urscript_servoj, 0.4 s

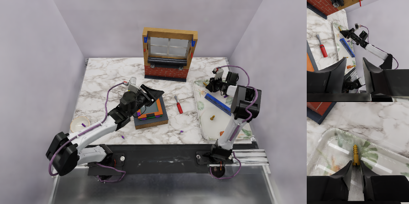R joints -17 117 66 7 -36 -26, 484 -359 24, 73 40 -56, 45 -89 -5, 18. L joints -44 66 40 20 -2 -71, 272 5 264, 74 -66 -12, -14 -32 94, 40. Camera -167 47 949, 50 -1 -87, -2 -100 0
servoj([-0.2972, 2.0464, 1.1572, 0.1270, -0.6360, -0.4607]) # right
rq_move(200) # right
servoj([-0.7761, 1.1581, 0.7046, 0.3449, -0.0395, -1.2382]) # left
rq_move(133) # left

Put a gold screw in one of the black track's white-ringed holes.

servoj([-0.2497, 1.8946, 1.1396, 0.0103, -0.5908, -0.4199]) # right
rq_move(255) # right
rq_move(132) # left
